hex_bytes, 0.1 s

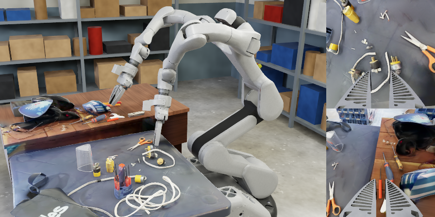R -286 681 1967, -47 82 -32, -55 1 83, 24. L -35 792 1678, -15 94 -32, -13 30 94, 50. Camera 864, 0 34 94, 100 0 0

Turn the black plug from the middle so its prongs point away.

800800800800800800CA17EC7FA80C8007F2A0393A
